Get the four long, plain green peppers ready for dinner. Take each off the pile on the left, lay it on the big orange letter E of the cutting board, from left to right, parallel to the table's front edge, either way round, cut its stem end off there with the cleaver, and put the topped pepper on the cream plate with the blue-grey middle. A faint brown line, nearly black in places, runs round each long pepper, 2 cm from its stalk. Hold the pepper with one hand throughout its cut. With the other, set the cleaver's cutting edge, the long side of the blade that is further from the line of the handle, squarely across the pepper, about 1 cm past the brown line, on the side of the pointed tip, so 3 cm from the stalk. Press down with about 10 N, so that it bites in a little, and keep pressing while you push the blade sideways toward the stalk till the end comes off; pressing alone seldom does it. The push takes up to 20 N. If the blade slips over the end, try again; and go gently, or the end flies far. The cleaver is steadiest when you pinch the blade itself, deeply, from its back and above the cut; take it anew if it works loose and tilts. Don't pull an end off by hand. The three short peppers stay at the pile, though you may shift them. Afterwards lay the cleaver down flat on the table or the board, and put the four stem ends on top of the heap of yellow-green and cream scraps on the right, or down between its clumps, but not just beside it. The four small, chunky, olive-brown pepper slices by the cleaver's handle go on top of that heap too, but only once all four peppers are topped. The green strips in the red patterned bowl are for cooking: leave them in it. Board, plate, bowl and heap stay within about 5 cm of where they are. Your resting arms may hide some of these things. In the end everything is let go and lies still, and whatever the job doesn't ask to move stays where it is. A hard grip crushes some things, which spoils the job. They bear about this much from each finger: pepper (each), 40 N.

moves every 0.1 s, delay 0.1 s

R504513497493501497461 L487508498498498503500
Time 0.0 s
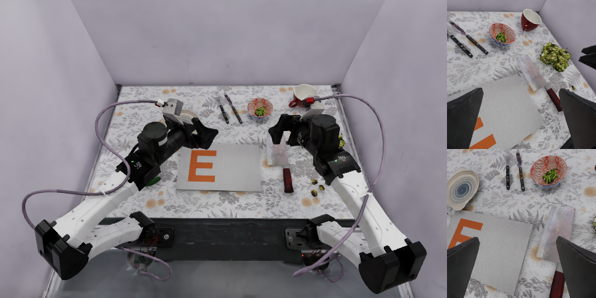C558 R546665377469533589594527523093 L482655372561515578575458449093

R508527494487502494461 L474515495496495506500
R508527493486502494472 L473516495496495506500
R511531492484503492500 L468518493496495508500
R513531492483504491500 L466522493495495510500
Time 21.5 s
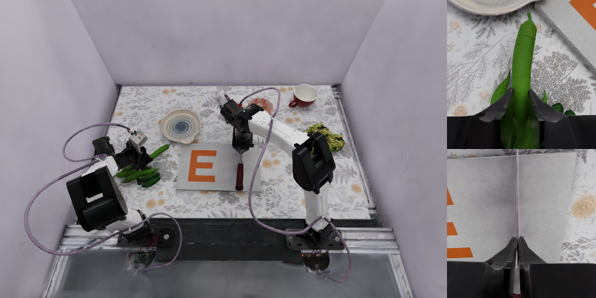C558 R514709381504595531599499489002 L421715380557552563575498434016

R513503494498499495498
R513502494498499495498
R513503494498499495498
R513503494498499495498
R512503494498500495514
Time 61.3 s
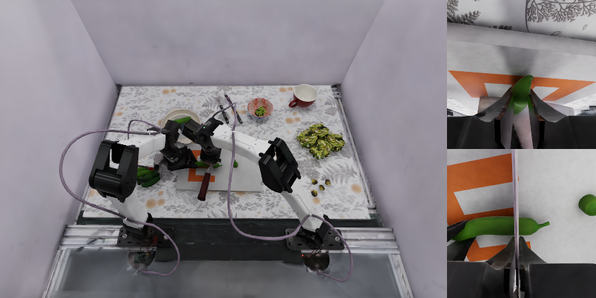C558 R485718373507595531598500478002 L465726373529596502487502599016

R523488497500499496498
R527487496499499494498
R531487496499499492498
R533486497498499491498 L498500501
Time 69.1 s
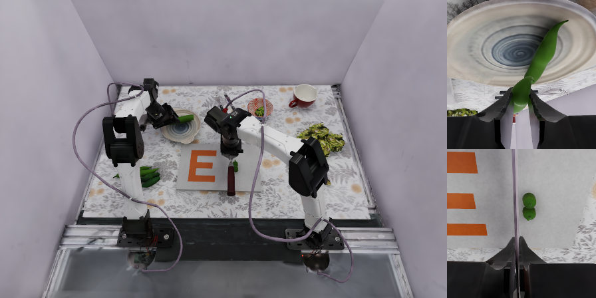C558 R503704372503594533600498497002 L444715425525595517463494593016

R499502500 L493519503
L493521502
L493521503
L493522502
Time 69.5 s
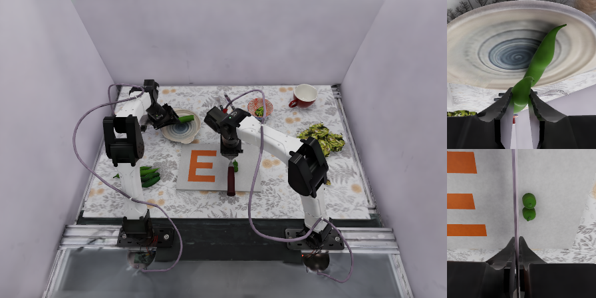C558 R503704372503595532600498497002 L444717425525595518463493593016

L493524501
L493521501
L493518502
L493516502
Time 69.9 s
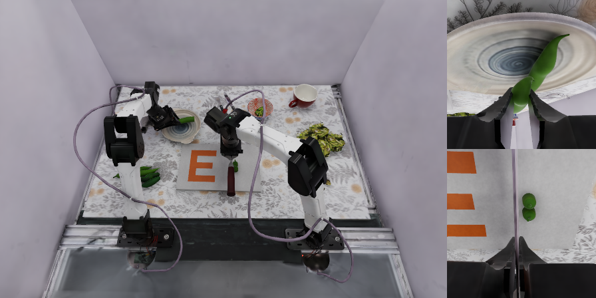C558 R503705372504595532600497497002 L444720425525595518463493593016

L493515501
L493515501
L493515500
L494513500
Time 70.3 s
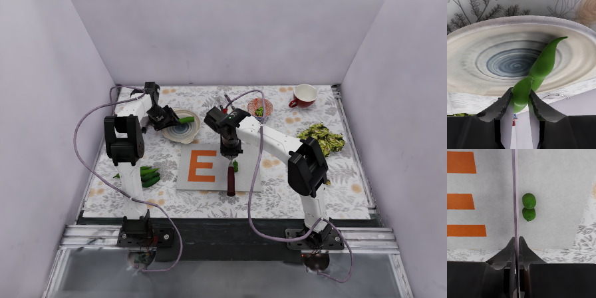C558 R503705372504595532600497497002 L443721426525595518463493593016

L496507500499500501517
L498502500500501501517
L500499500500501501516
hold
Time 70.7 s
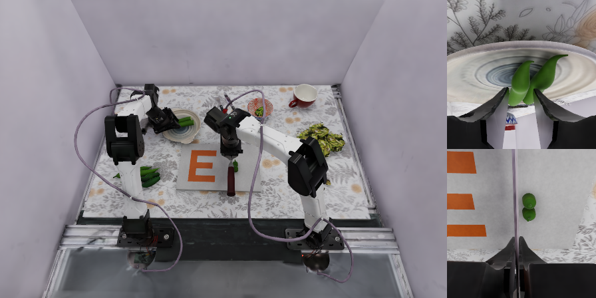C558 R503705372504595532600497497002 L442723426525595516464494593031

hold
hold
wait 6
L501499501
L501498502
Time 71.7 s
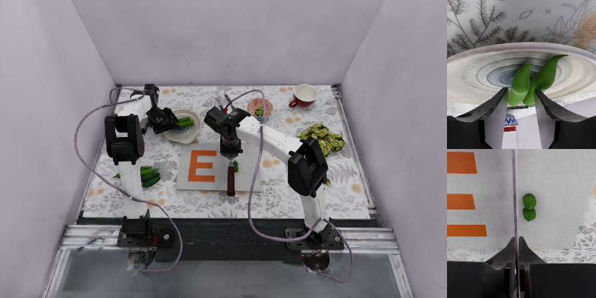C558 R503704372503595532600498497002 L442724425524596516464494593032

L501499502
L500498502
hold
hold
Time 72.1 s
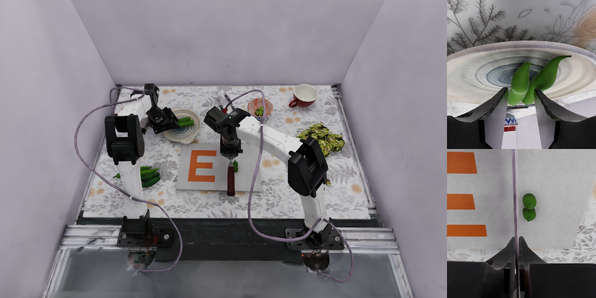C558 R503704372503595532600498496002 L442723426524596516464494593032

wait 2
L500488498
L500475497
L500464495
L500456493
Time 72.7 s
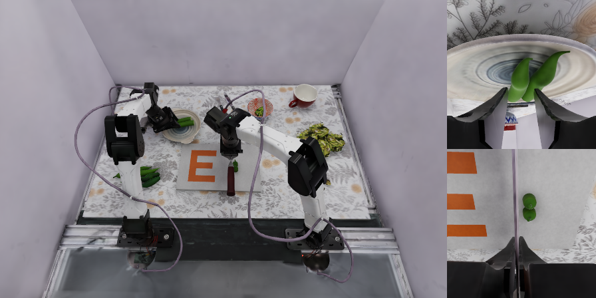C558 R503704372503595532600498496002 L442721426524596515464494593032

L499458486501504501500
L498460480501509501500
L497466476502517502500
L495472475502523502500
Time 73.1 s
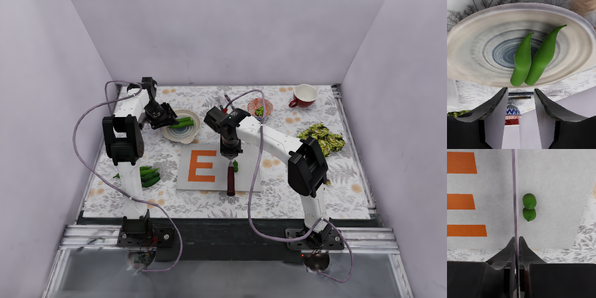C558 R503704372503595532600498496002 L442714424524596513468495595032

L493480473502526502500
L492484470502528502500
L493487468502529501500
L494487468502530501500
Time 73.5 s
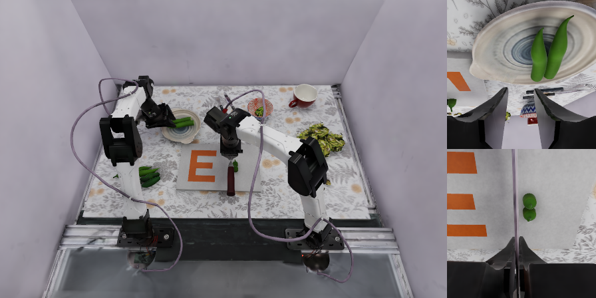C558 R503704372503595532600498496002 L440712417524597507491495599032

L494487467502530501500
L493487467502530501500
L492487466502530502500
L491488466501530502500
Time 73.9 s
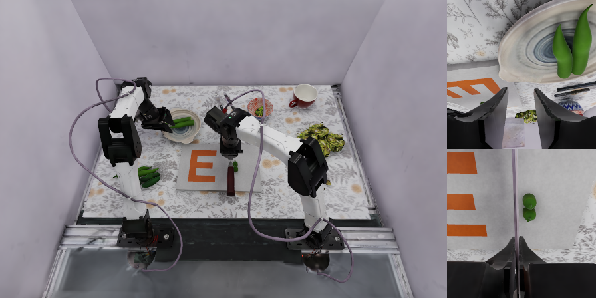C558 R503704372503595532600498496002 L438711411524597500519495598032

L489490465501530503500
L488492464500530503500
L487493464500530503500
L486493465500530503500
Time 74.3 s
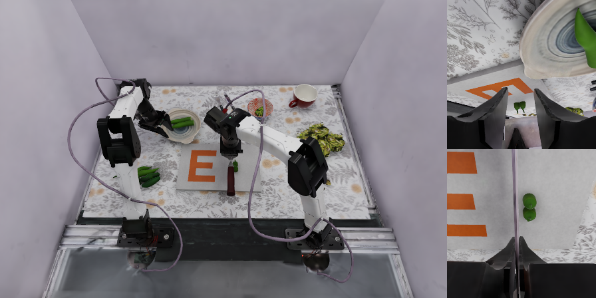C558 R503704372503595532600498496002 L436711404522597495546495589032

L485493467501530502500
L484493469502530502500
L484493471502530502500
L483493472502530502500
